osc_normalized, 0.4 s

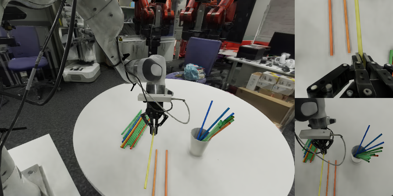R 501 -89 86, -36 -34 -87, -58 81 -8, 7. Camera 132 -418 545, 61 62 -49, 72 -69 2

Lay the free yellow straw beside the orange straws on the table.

[-0.030, 0.021, -0.213, 0.015, 0.032, 0.041, 1.00]
